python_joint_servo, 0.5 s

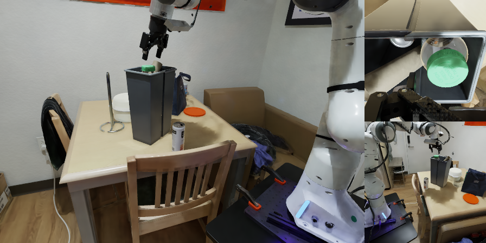R joints 19 13 -7 -88 3 117 -9, 685 159 408, 26 9 -96, -33 94 0, 88. Camera -55 641 525, 67 -61 -42, -66 -75 5
arm.servo_j([0.324, 0.233, -0.114, -1.529, 0.056, 2.050, -0.156])
arm.gripper.move(0.088)

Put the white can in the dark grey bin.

arm.servo_j([0.327, -0.033, -0.111, -1.979, 0.032, 2.236, -0.166])
